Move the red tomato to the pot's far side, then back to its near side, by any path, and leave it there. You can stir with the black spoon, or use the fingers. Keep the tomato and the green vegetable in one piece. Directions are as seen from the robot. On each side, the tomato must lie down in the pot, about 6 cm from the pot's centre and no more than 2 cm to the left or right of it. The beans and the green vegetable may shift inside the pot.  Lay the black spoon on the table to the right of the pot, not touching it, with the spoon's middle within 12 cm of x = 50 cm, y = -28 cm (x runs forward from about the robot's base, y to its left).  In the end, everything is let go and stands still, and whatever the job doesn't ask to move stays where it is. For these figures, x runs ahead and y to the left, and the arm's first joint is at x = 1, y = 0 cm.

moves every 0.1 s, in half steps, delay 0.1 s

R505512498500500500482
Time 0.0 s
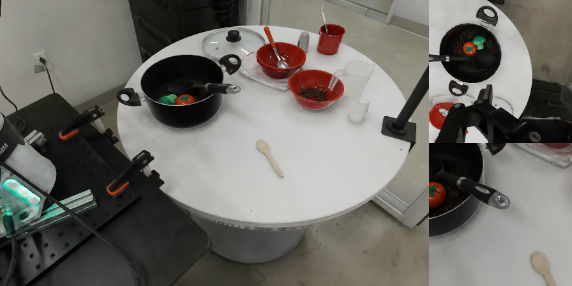C549 R447539440489599506422488561088e404444330

R509524495500500500482
R525558486499498497486
R540588481500498496495
R557624471499496493500
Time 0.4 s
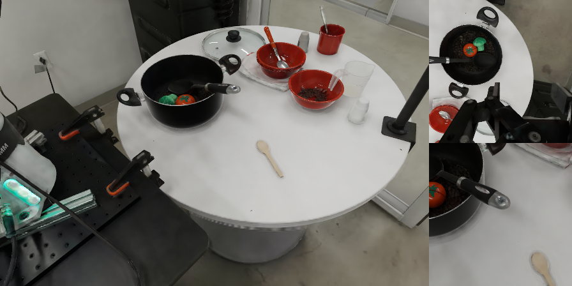C549 R447544439489599505422488562070e405444331

R571648463497496490500
R576660459496496490500
R576664459496494490500
R576662461496494490500
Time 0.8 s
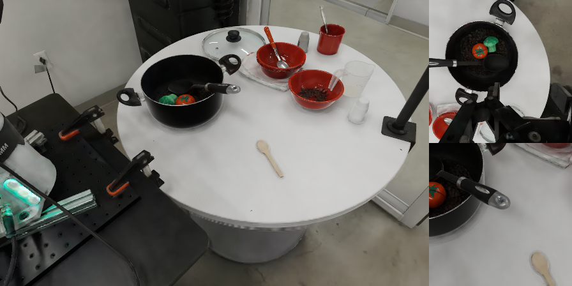C549 R456565434492600503422492562070e411445338

R575662463497494490500
R572654466497494492500
R568646469497494492500
R562624475499494493500
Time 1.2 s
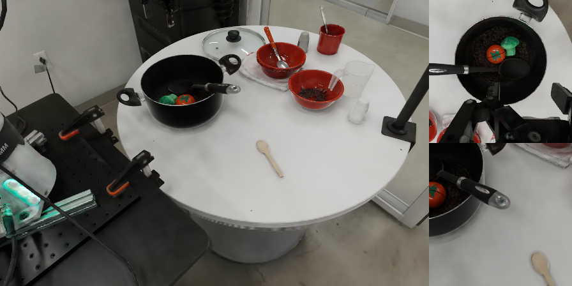C549 R465589428496600501421496561070e421449348

R553606480499494493500
R541574488500494496500
R534548496500496496500
R526522504
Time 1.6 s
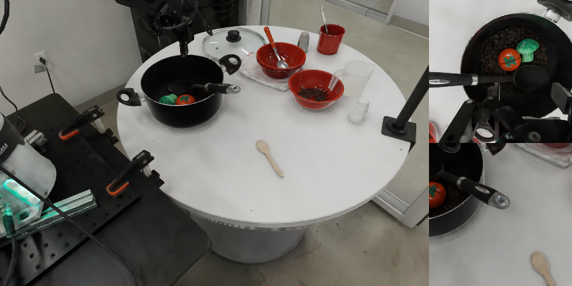C549 R471605423498600499420499560070e430455357

R523506507
R520500508
R519498507
R517498505
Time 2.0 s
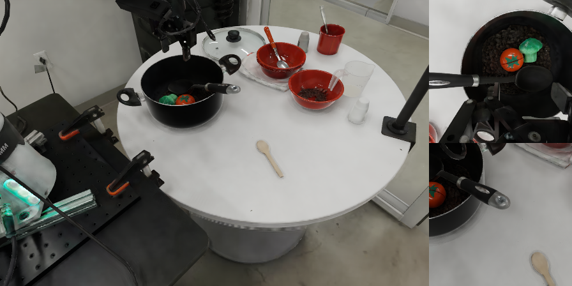C549 R472607424498600499419499559070e432456359

R514500503
R508502501
R504502501
hold
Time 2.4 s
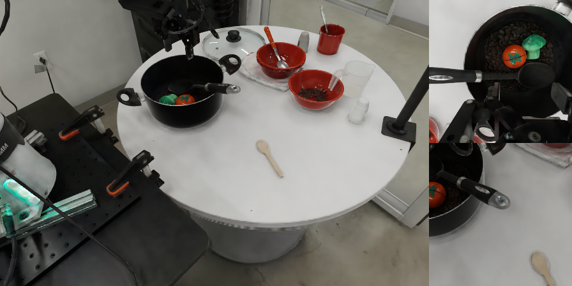C549 R474607424500600499419500559070e432456359

hold
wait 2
R497512497503498499500
R496524494505498498500
R490562487511494494500
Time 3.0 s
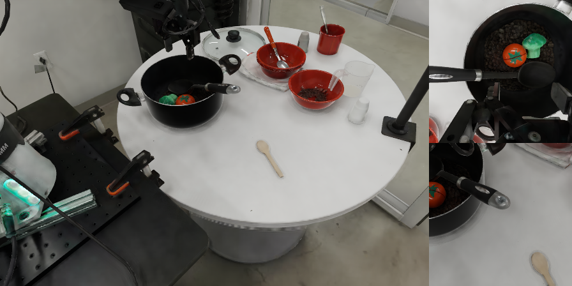C549 R474608425500600501419500558070e433458360

R485594477514492491500
R481618473515492489500
R481628473513492490500
R485622488509496493500
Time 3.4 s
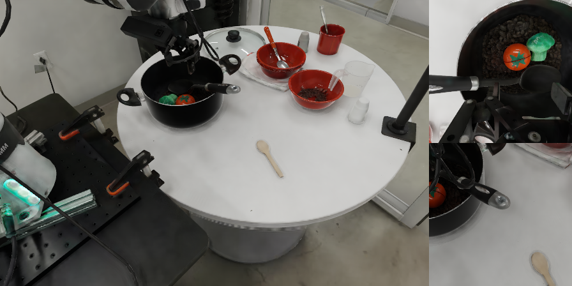C549 R473623422506599509417500555070e438464367

R494614500504498495500
R501600509
R509590516
R512576518
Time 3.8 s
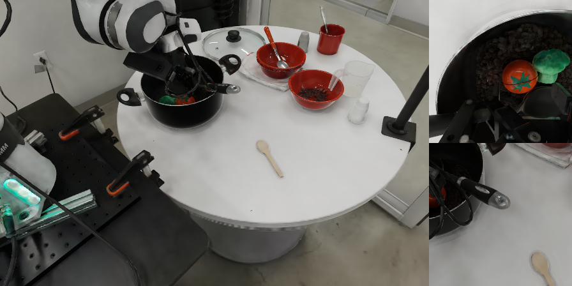C549 R471638421507599511416500554070e444476377

R510566517
R509548514
R506534511
R503518508
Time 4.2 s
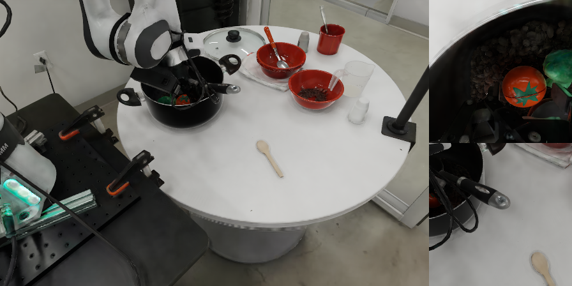C549 R472646422507599511415500553070e446484382

R502508505
hold
hold
hold
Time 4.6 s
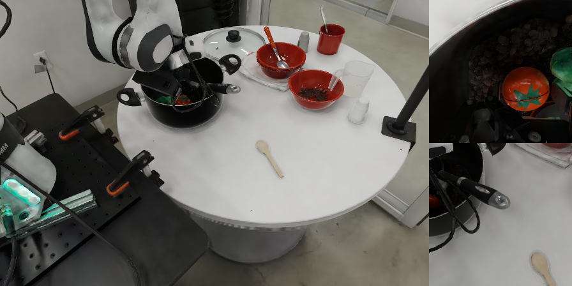C549 R473648423507599511415500553070e447486383

hold
hold
R499498502500504500460
R500498500500502500460
R501498498500502500460
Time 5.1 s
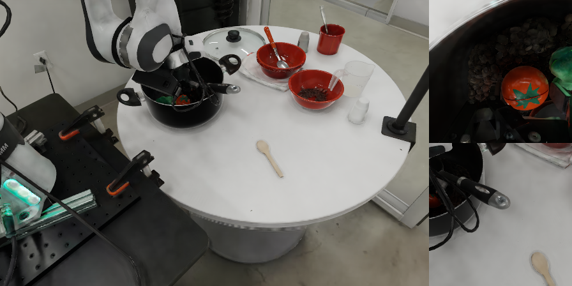C549 R473648423507599511416500554062e446486383

R501498498500502500460
R500498496500502500460
R499498497500500500460
R497490490499500502460
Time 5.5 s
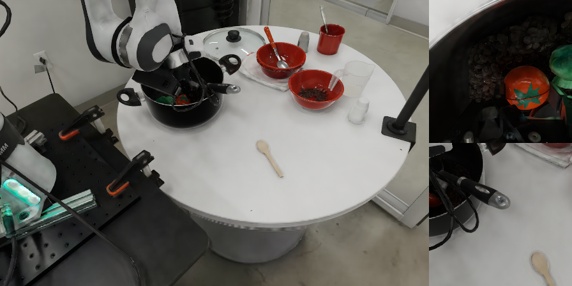C549 R473648423508599511416500554056e446485383

R495480485
R493450480
R490420477
R488386476
R485364473
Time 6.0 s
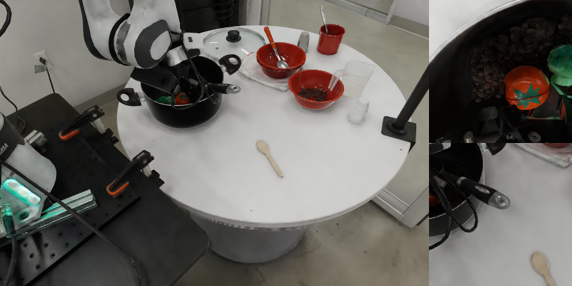C549 R473644423508599512416500555056e445482381

R489366478497502503490
R493376484496504505490
R508408507493512508490
R521438528491520512490
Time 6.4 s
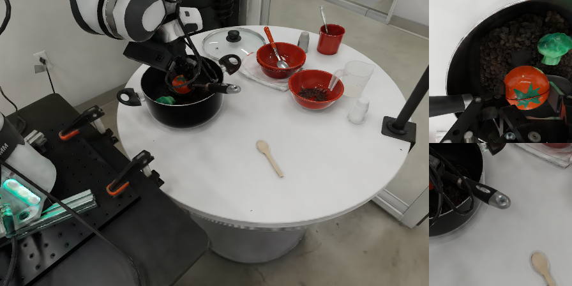C549 R474628422509599511417501556056e440469373

R541468555489528513490
R557490579488532515490
R559502584488532515490
R557512585488530515490
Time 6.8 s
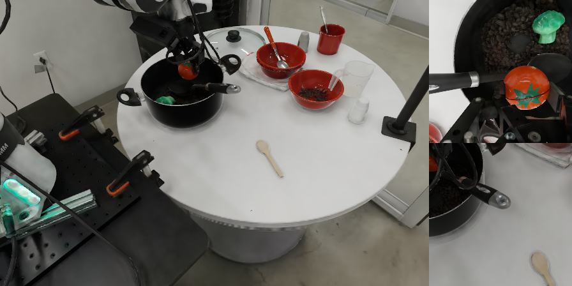C549 R481621431505600505428500569056e438467371

R542520566489522511490
R529520550492516510490
R514518529495508507490
R507512516496504505490
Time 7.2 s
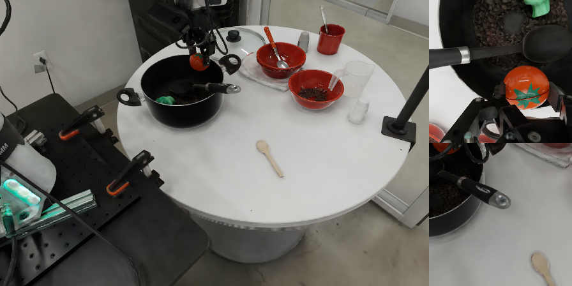C549 R486622439501600501435500576056e441471375

R501506507
R500502504
hold
hold
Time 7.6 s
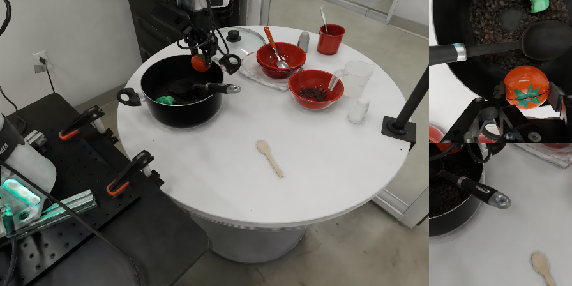C549 R487623439501600501435500576056e441473376

hold
hold
hold
hold
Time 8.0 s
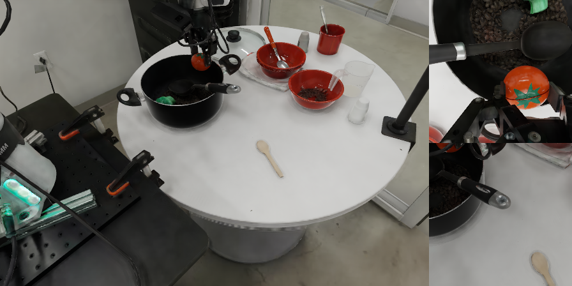C549 R487623440500600500435500576056e441473376

hold
hold
hold
hold
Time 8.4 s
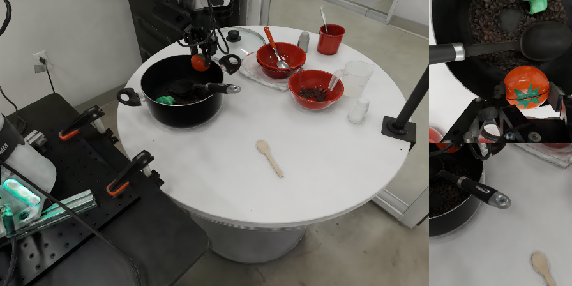C549 R486623440500600500435500576056e442473376

R503510497500504500490
R504520495500508500490
R507548492500512500490
R512572492500516500490
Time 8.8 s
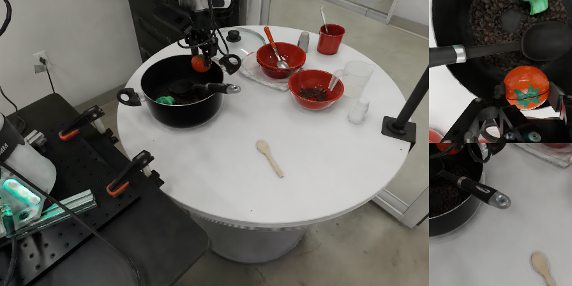C549 R487625439499600499437500578056e442474376

R514590497503512499490
R514598503503508497490
R505586509504504495490
R499572514504502495490
